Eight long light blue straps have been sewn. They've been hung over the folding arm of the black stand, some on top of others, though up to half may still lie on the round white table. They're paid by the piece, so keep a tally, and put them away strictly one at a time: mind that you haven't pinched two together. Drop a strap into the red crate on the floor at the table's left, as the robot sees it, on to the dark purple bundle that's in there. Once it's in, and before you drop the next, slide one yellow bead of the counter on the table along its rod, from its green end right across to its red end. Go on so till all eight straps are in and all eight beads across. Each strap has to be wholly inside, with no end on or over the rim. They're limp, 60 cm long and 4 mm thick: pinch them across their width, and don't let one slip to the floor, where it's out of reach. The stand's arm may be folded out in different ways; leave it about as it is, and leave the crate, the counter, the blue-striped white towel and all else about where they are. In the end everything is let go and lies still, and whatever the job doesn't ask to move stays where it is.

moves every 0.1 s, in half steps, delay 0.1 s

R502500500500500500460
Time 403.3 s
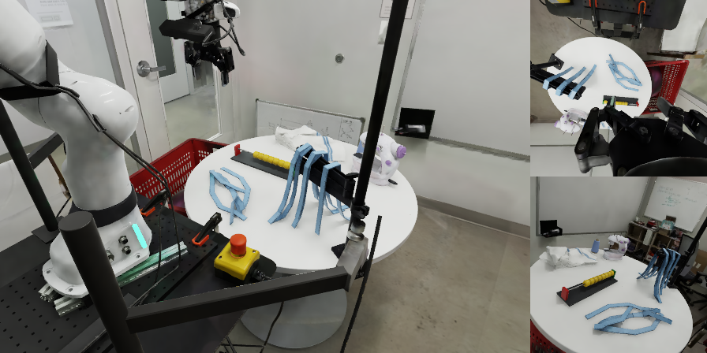C533 R463567470500599512412494547088e407470360

R506502499500500500460
R521506492500500500460
R538510487500502500463
R573516477498508500472
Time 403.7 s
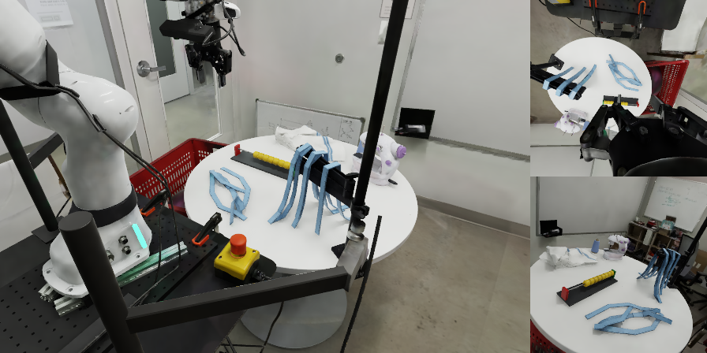C533 R464567470500599512412494547061e408470360

R602522468498512498481
R635530460496518499490
R655534456494520499500
R667538454492524501500
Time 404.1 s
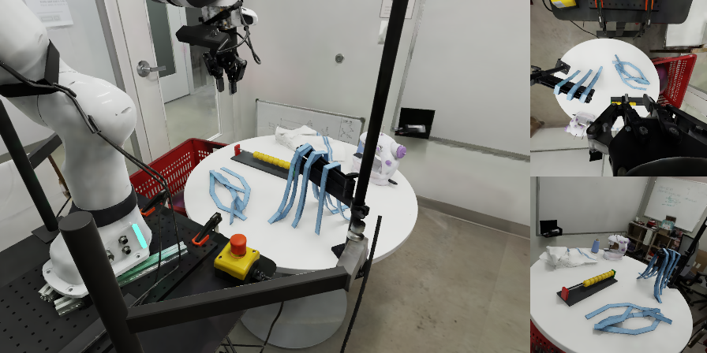C533 R477571464500599512416494555037e410469364

R673540455490526502500
R675540457490528502500
R675540457490528502500
R677540456490530500500
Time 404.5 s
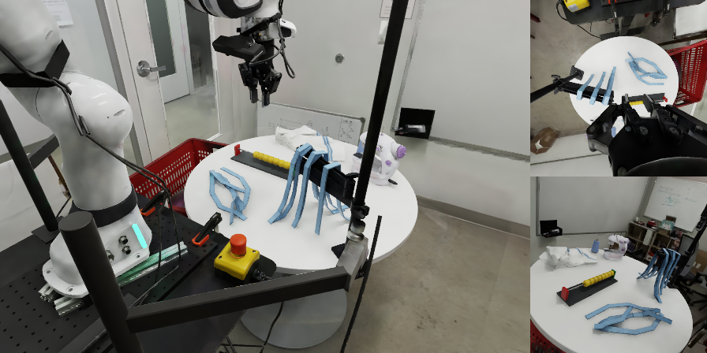C533 R501576456500600509426494567037e419467374

R677542456488530500500
R677544456488528502500
R677546458490528502500
R653558467490526502500
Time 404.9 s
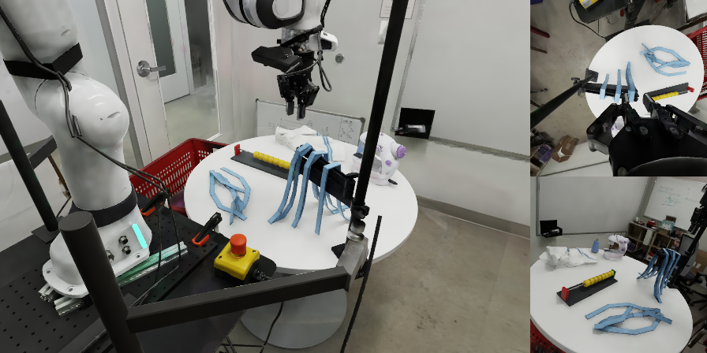C533 R525582447501600504439497579037e431469386

R626568478492524503500
R588568491494518503500
R561566499496514503500
R538550506500510500500
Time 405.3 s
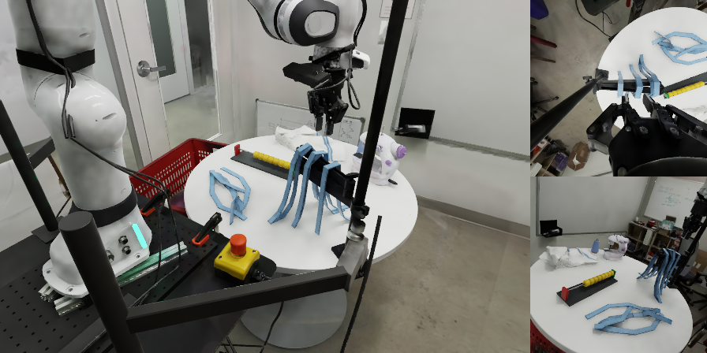C533 R541592442500600500448500586037e444473396

R525536506502506500500
R517520505
R513510504
R511502504
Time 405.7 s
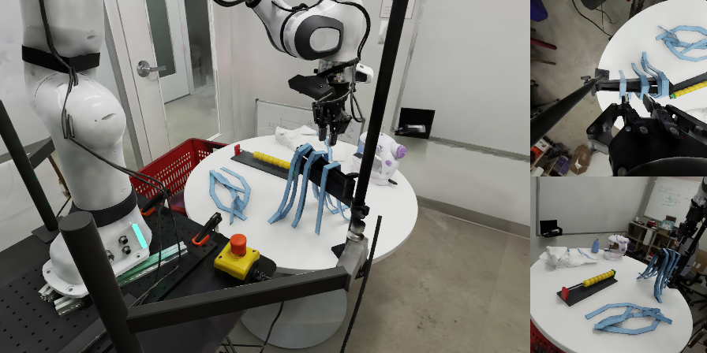C533 R544598443499600499450501587037e448476400

R511498502
R511498502
R509498503
R509498503
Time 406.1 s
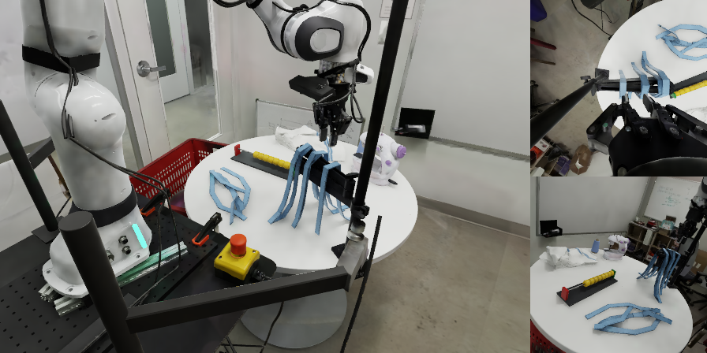C533 R545598443500600500451500587037e449476400

R505500503
hold
hold
hold
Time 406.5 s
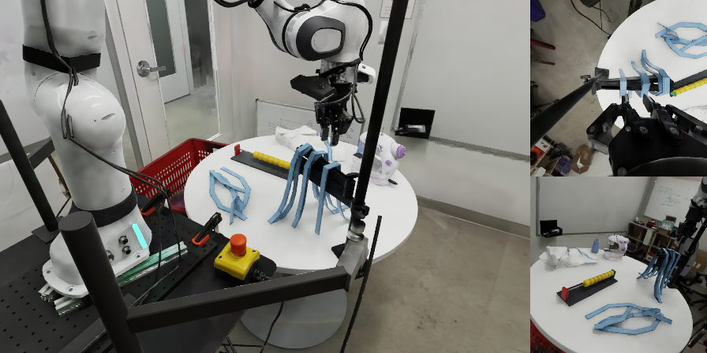C533 R545598443500600500452500588037e449476401

hold
hold
hold
R503506495
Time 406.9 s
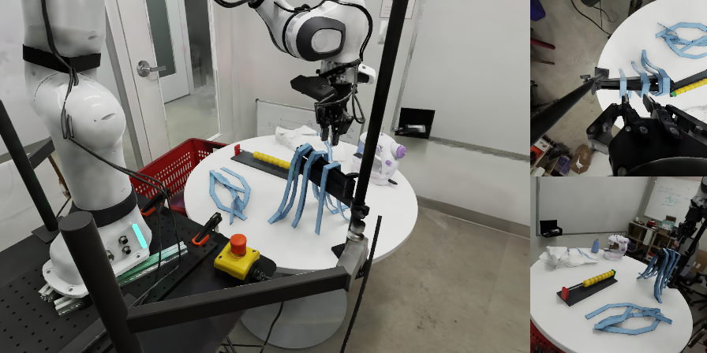C533 R546598443500600500451500587037e449476401

R509514492
R519534482
R528550477
R528560477
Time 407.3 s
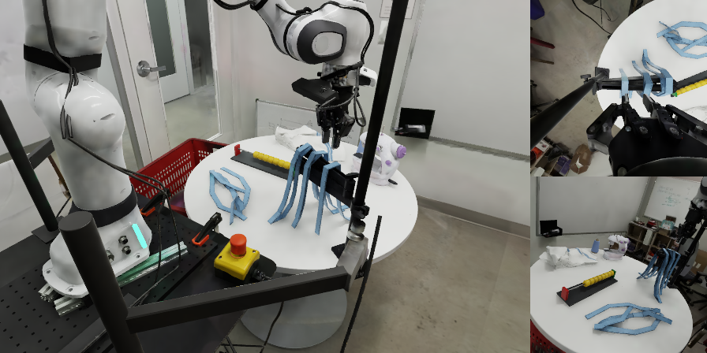C533 R546599442500600501451499587037e450476401

R525564481
R517552491
R510540498
R505524503
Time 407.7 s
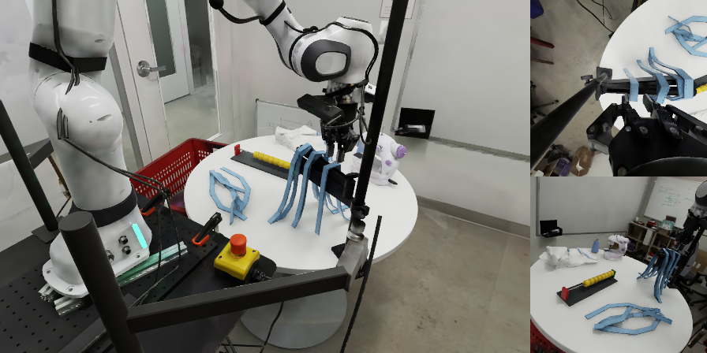C533 R550609438500600500451500587037e455480404

R503514504
R503508504
R502504502
R502504500
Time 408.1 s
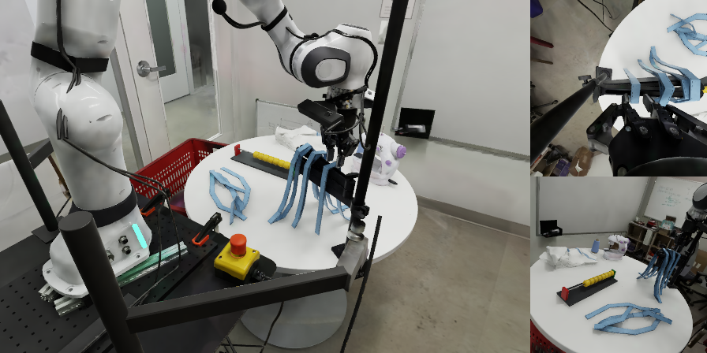C533 R550612439500600500451500587037e457482405

R500504500
hold
hold
hold
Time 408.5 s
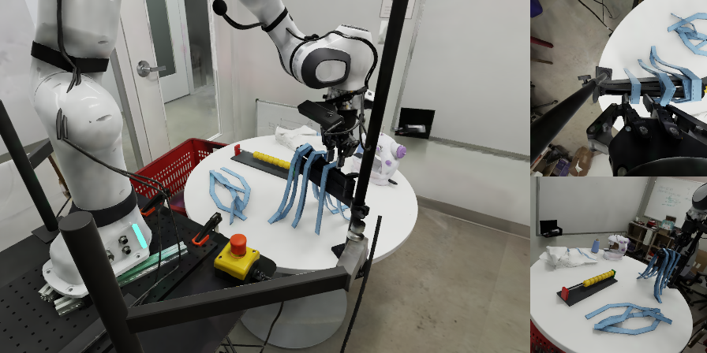C533 R550613439500600500451500587037e457482406

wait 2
R496502499
R493504497
R489506496
R487508494
R487508494
R487506496
R489504496
R489504496
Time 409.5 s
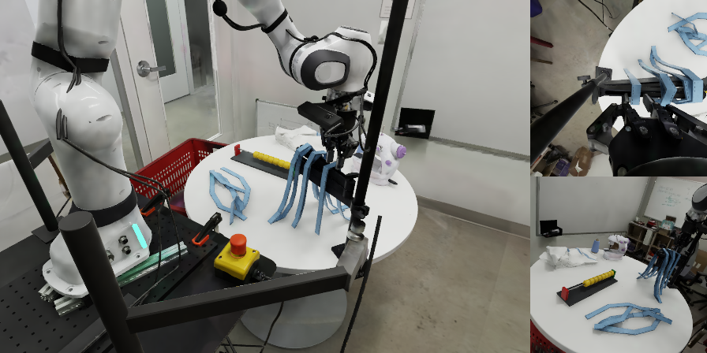C533 R550613439500600500451500587037e458482406

R489504496
R489504496
R489504496
R489504496
R489504496
R489504496
R489502496498500500463
R489500496498500500463
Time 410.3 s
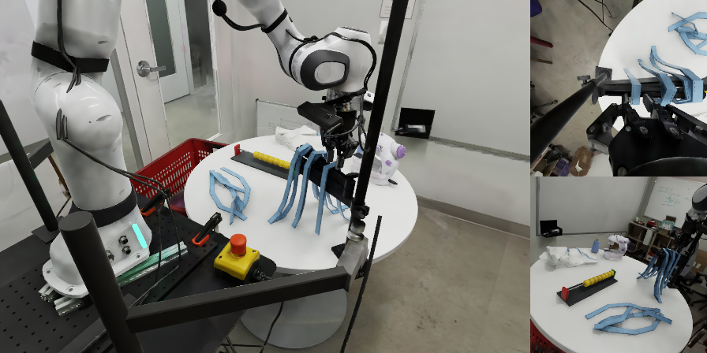C533 R550613439500600500451500587035e457482406

R489502494498500500467
R489502494498500502476
R487502494498500502481
R487500496498500502481
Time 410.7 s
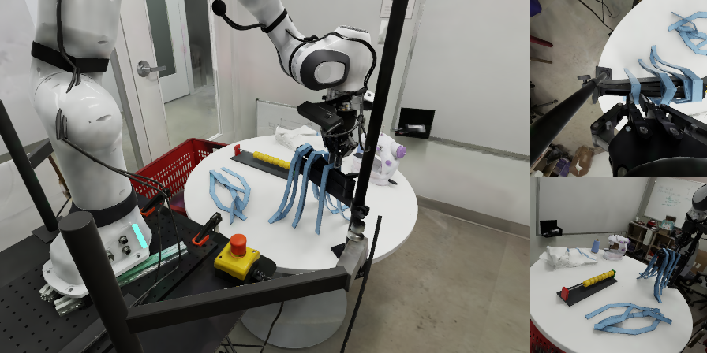C533 R550613439500600501451500587019e457482406

R487500496498500502481
R487500496
R487500496
R487500496
R487500496
R487500496
R489500496
R491500497
R493500497
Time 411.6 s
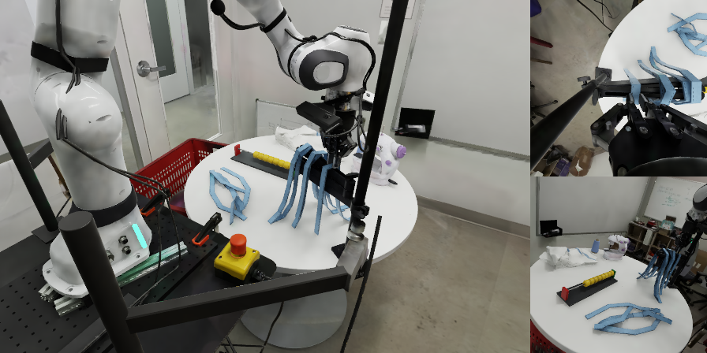C533 R550613438500600501451499587019e457481405

R496500499
hold
R498488498
R498476498
R500444500
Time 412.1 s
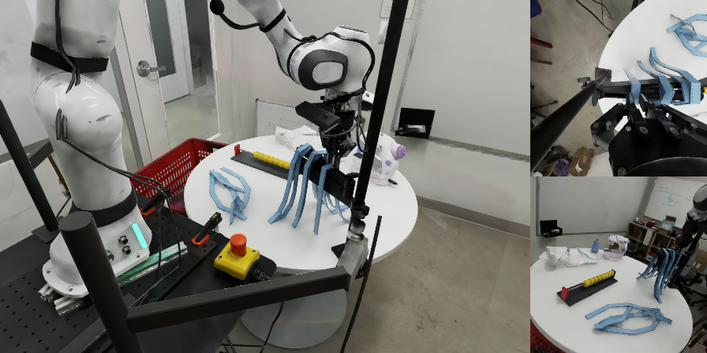C533 R549613438499600501451499587019e456481405

R504412499
R508366501
R512332500
R516302501
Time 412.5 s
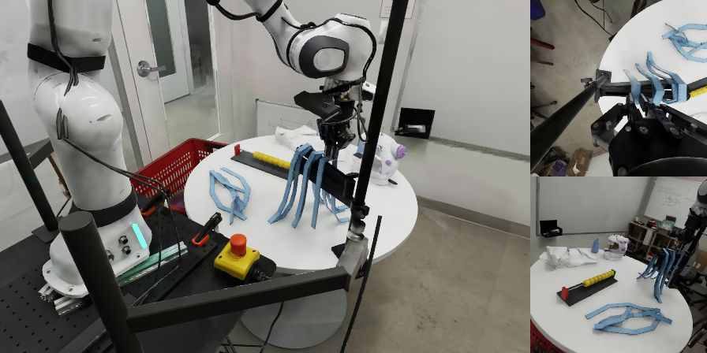C533 R547604438498600500450499586019e452478402

R516284501
R516278501499504496490
R516278501499504496490
R513282506499504494490
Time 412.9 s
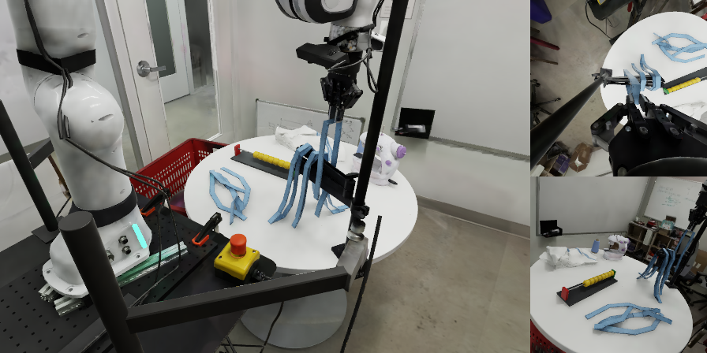C533 R546579438497600501449498586019e444472394

R510286510497504494490
R494292525497504496490
R481298540497504496490
R451326570495504497490
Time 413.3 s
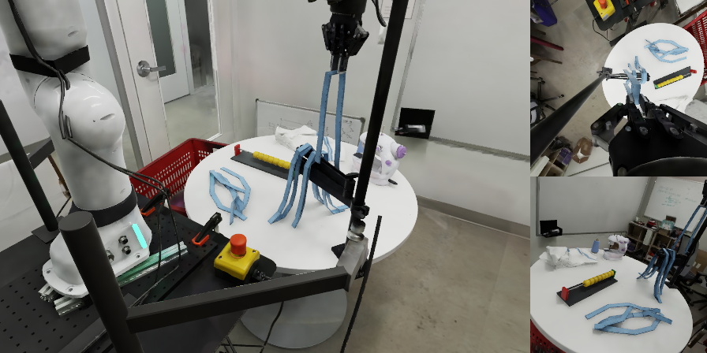C533 R544545440498600502449497586019e436469388

R427350592495504495490
R403402615495504495490
R388442625495504495490
R380476627497504494490
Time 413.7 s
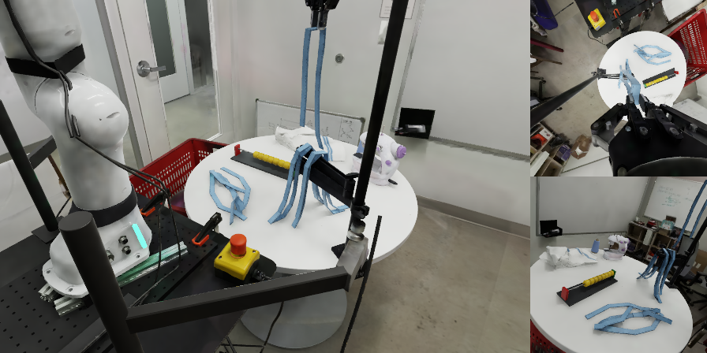C533 R530526454498600501448498586019e432468387

R376498626497504496490
R375514620497504496490
R375522620499504494490
R379532621503504493490
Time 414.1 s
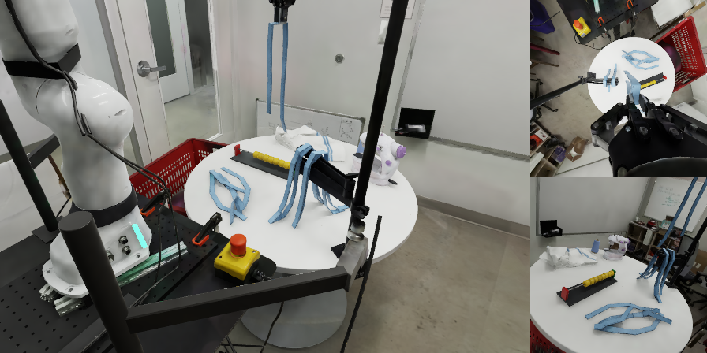C533 R511527472497600499448499585019e428468388

R382538625505504493490
R382544625505504493490
R383546629505504495490
R384550634506504497490
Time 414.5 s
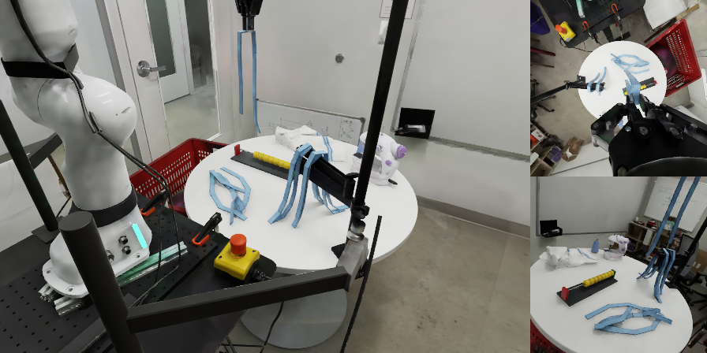C533 R486535492498600498446501584019e425468391

R386552638506504497490
R387554644506506499490
R386554646506506499490
R387552650506504499490
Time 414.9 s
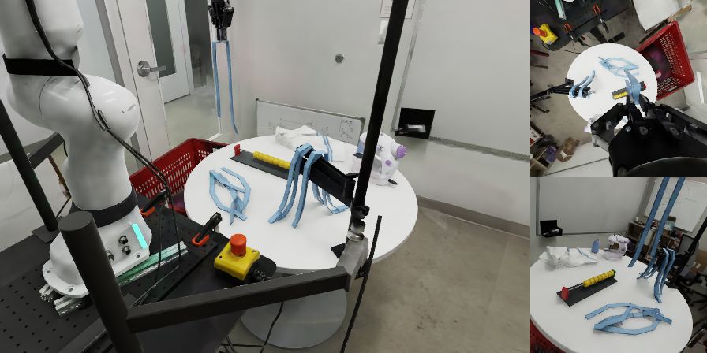C533 R465544509499600498446502584019e425469398

R388548656506504499490
R388546660506504499490
R389548664504504497490
R391554664504504497490
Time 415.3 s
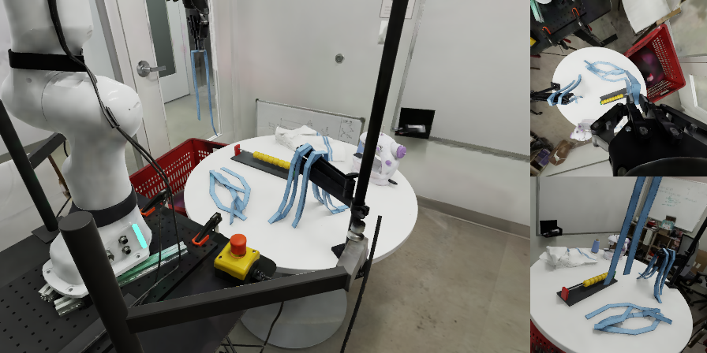C533 R447553524499600498445501584019e425472408

R391562666504504499490
R397580663506506499490
R402596658506506499490
R412616648506506499490
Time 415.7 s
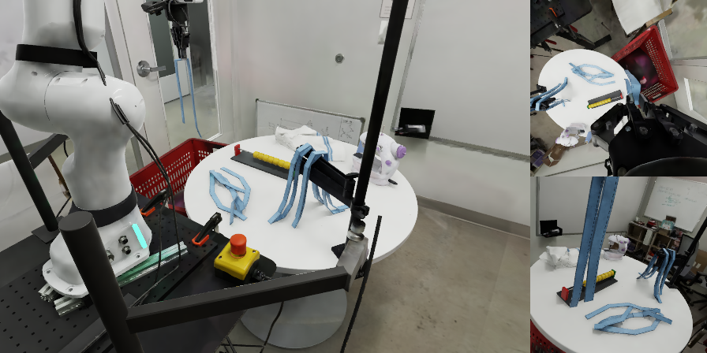C533 R425566544500600497444502583019e424482426

R417632641506504501490
R428646631508504501490
R435654623510506500490
R447642611512506500490
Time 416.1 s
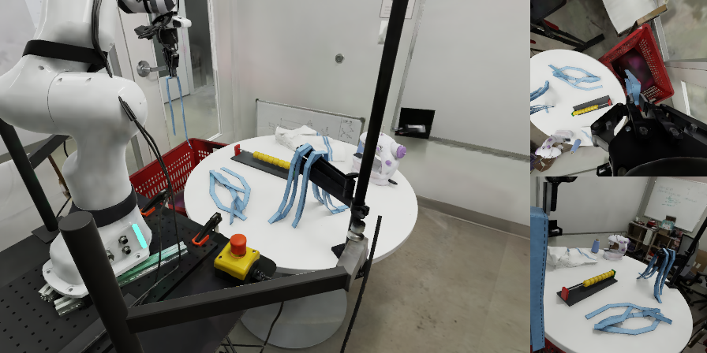C533 R410587559499600498443501582019e421495442

R455628601516506499490
R469598589518506499490
R479572577520506498490
R491544563516506499490
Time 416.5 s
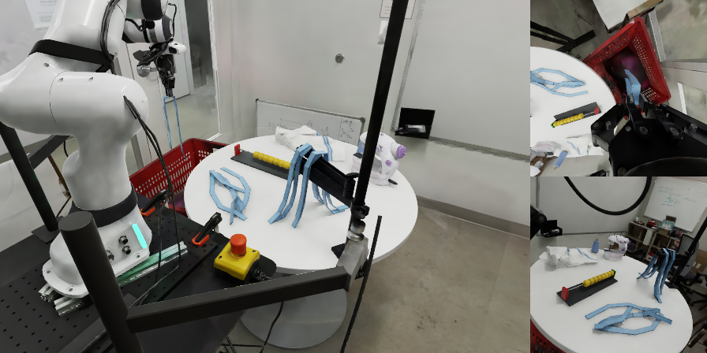C533 R401606567498600502443498582019e418507451

R499524553512506498490
R508506543508506499490
R511498539508506497490
R513494536508506497490
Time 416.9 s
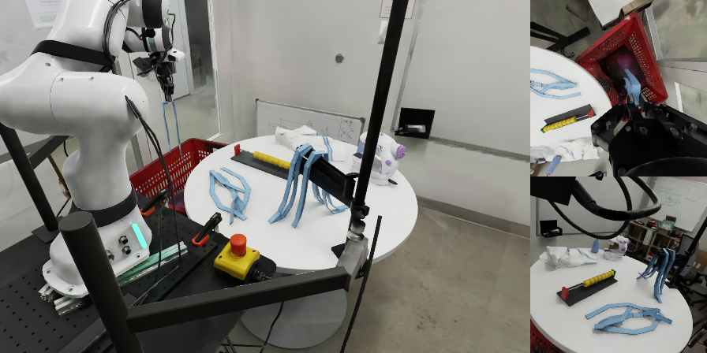C533 R398613571498600505443494582019e417512454

R512496532506506497490
R512496530506506497490
R512498530506506497490
R509498527506506497490
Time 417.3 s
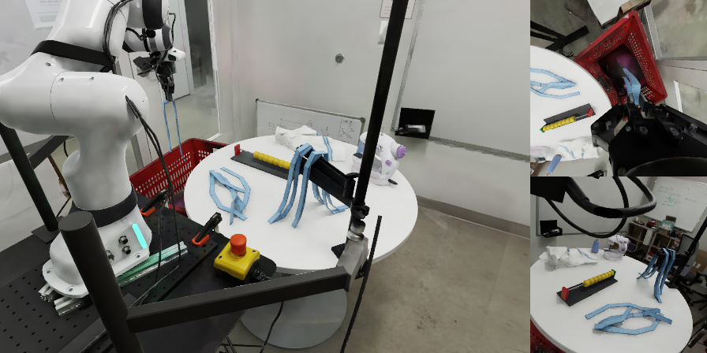C533 R399613573498600506444494582019e417513454

R505498519
R502498512
R501498506
hold
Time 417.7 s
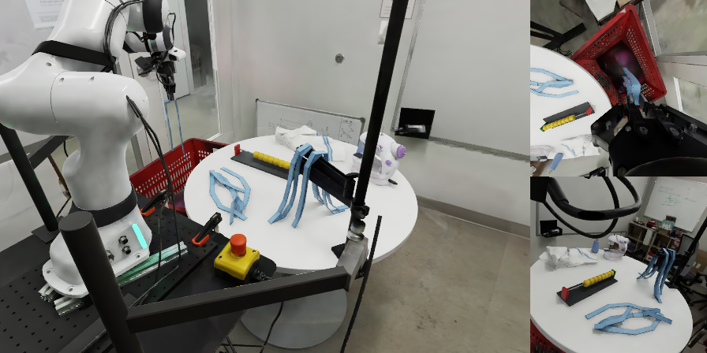C533 R400613576499600508445493583019e416515455

hold
hold
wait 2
R500500498498500502537
R499500496498500502537
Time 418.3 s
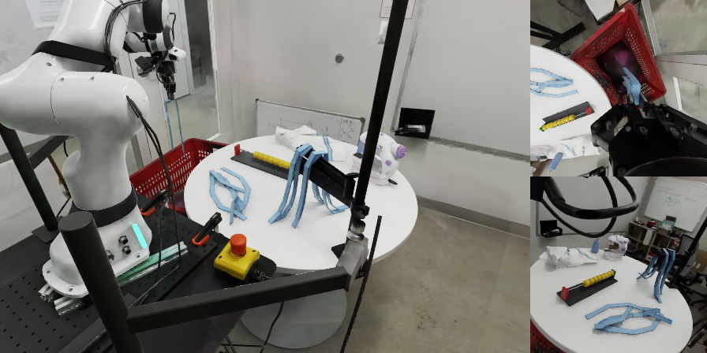C533 R400613576499600509445492583019e416515455

R499500496498500502537
R499500496498500502527
R499500496498500502518
R499500496498500502509
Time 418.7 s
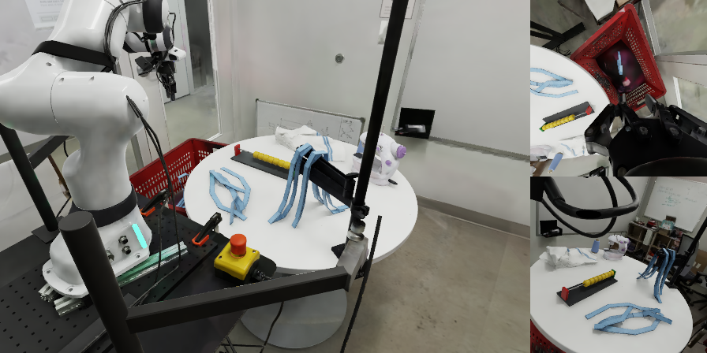C533 R400613576499600509445492583051e416515455

hold
hold
hold
R497500496
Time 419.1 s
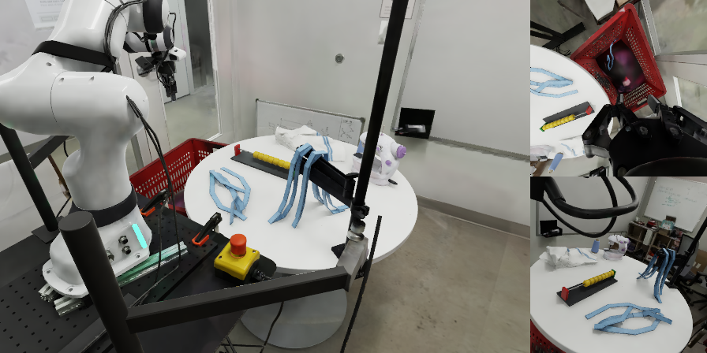C533 R400613576499600509446492584056e416515455

R497500496
R497500496
R497500496
hold
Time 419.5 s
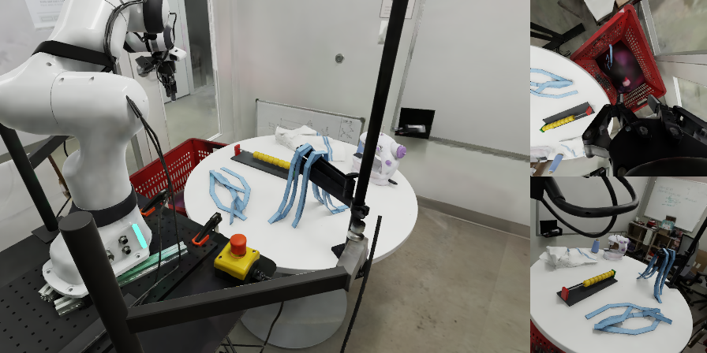C533 R400613576499600509446492584056e417515455

hold
R513504494500510500500
R525508492502522500500
R557518480502536500500
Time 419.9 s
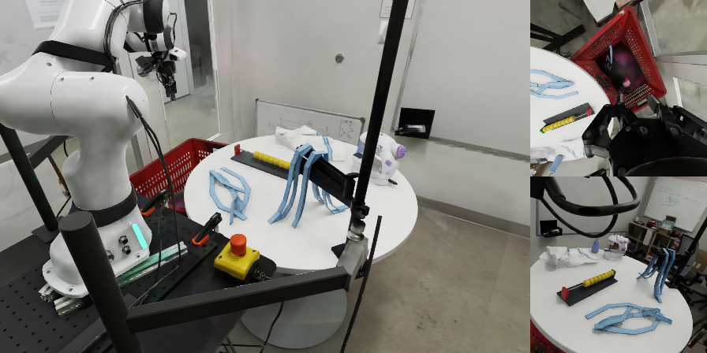C533 R400613575498600508447492585056e417515455

R584526471504548499500
R619532459504558501500
R641536447506564501500
R654536438506570501500
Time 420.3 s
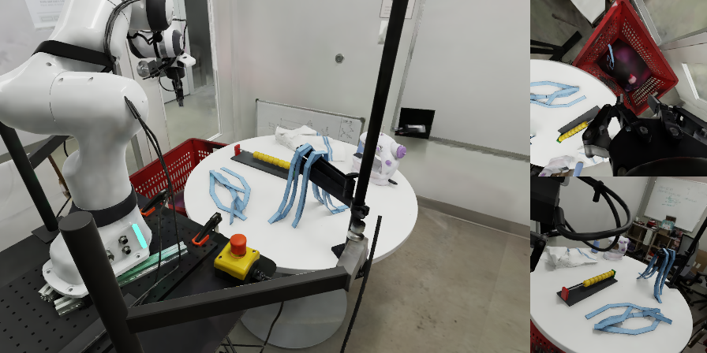C533 R412619573499600508468492594056e421513455

R657536434506572501500
R652536430506574501500
R649534433506574501500
R645534434506572501500
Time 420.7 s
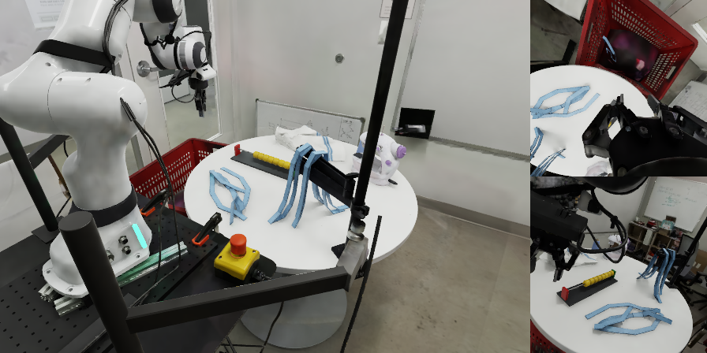C533 R437627565500600509503491600056e427510452

R643534436506570501500
R644534440506566501500
R646534442506562499500
R645540448506552499500
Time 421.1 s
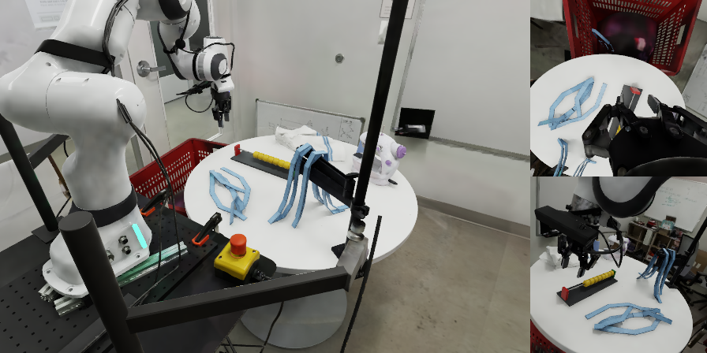C533 R461634555502600509536491593056e434509451

R644550452506544499500
R632578464506528497500
R621602474506516497500
R592616494506508497500
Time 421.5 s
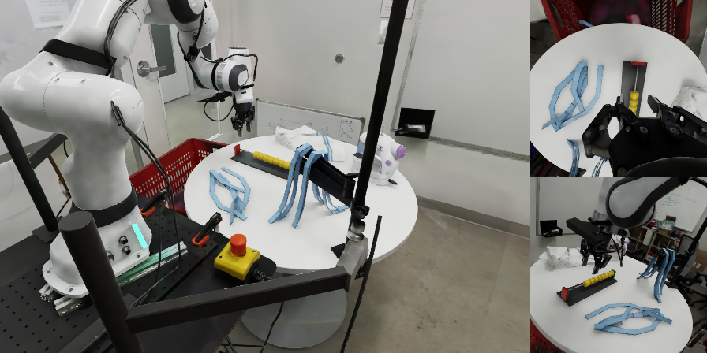C533 R482642545503600509555491583056e441513450

R567620512506502497500
R540604529508498497500
R523588539508498497500
R513562540508498497500
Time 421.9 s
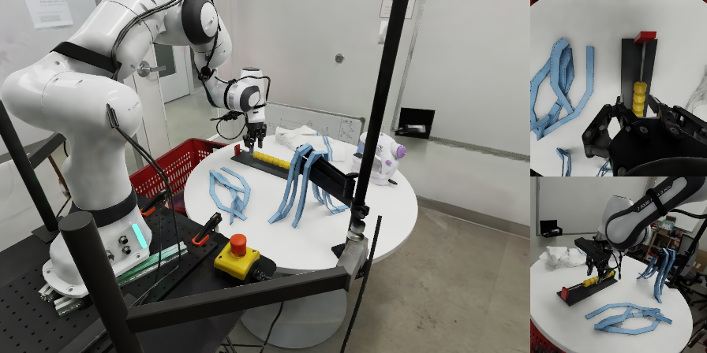C533 R492659541503600508557492582056e447524453

R511544537508498497500
R512526532508498497500
R511518527506498497500
R510508525506498497500
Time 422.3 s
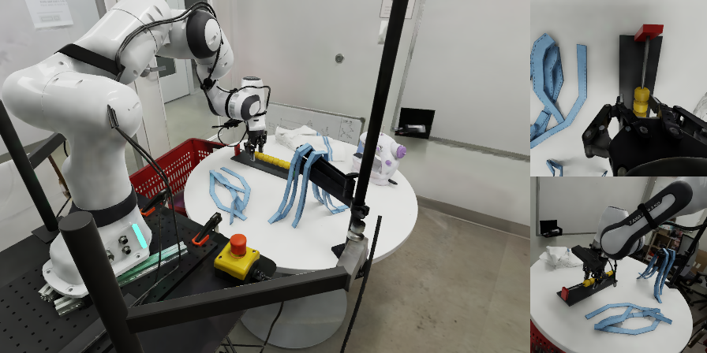C533 R492666543503600508557491582056e448531455

R510504523506498497500
R507500519506498497500
R507500517506498497500
R507500515506498497500
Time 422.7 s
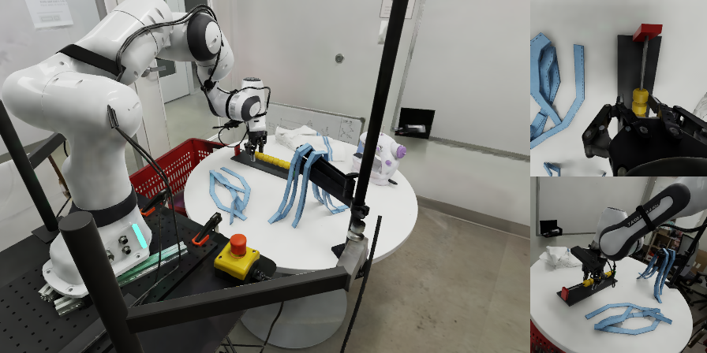C533 R493667544504600509557491582056e448533455

R507500515506498497500
R506502513
R504502509
R503502506
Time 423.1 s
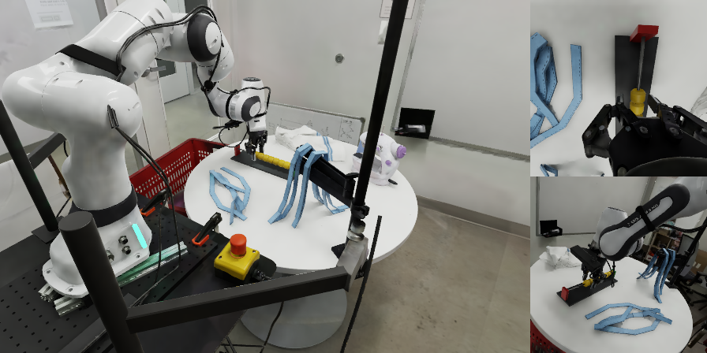C533 R493667546505599511556489582056e448533455

hold
hold
hold
hold
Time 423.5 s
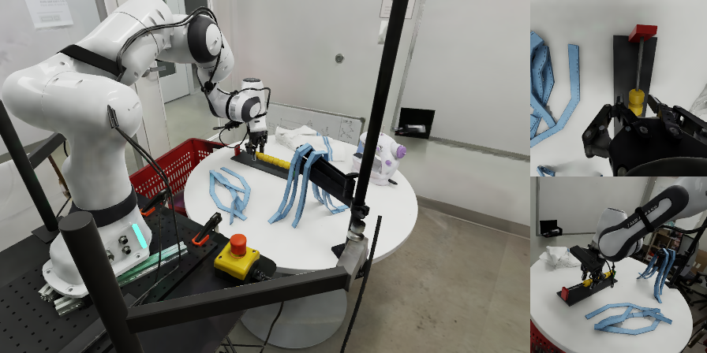C533 R494667546505599511556488582056e448534455

hold
R494500503
R491498506
R489498506
R489500506
R491500504
R494500503
R494500501
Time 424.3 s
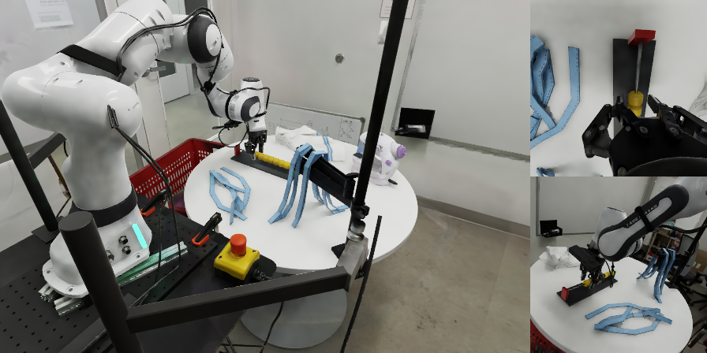C533 R493667547504599512556488582056e448534455

R494502501
R494502501
R496502501
hold
hold
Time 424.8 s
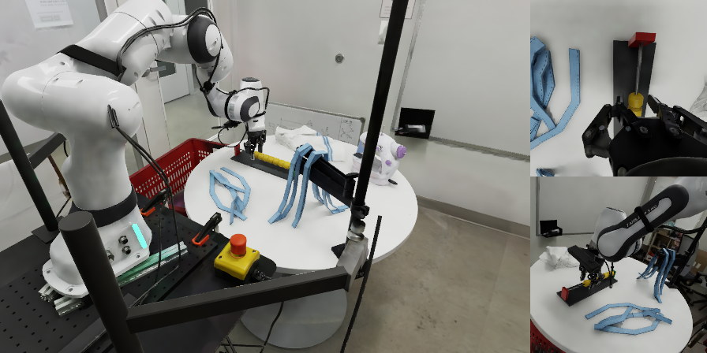C533 R492667548504599512556488582056e447534455

R504498497
R503498495
R501498496
hold
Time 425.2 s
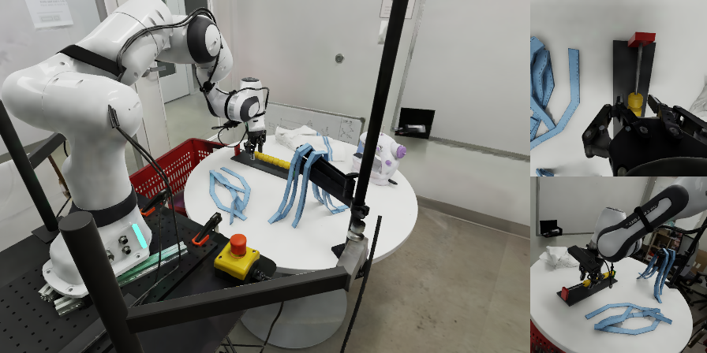C533 R492667548505599512556487582056e447534456

hold
hold
hold
hold
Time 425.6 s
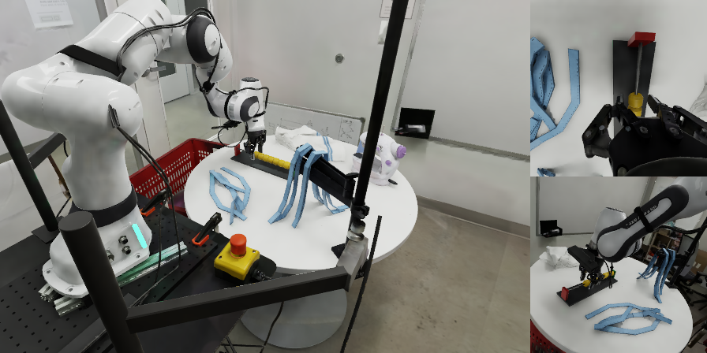C533 R492667548505599512556488582056e447534456

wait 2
R500498498500500500460
R502498498500500500460
R502498498500500500460
R502498498500500500460
